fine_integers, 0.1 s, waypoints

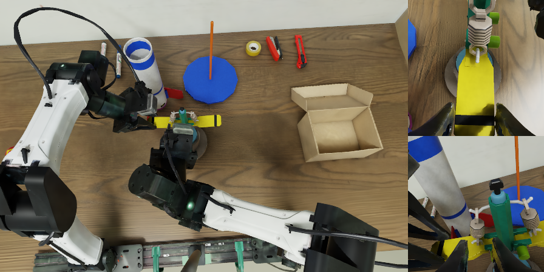R 294 35 231, 97 0 -26, -6 -97 -23, 19. L 340 97 187, -8 -70 -71, -100 6 5, 29. Camera 54 -25 835, 34 -2 -94, -7 -100 0
29420,3548,23054,-23646,2824,-18181,1862,34009,9733,18655,17092,-17739,6457,2920

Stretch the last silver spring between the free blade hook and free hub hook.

28143,3695,22947,-23534,2483,-18024,1762,34009,9733,18655,17089,-17601,6520,1936
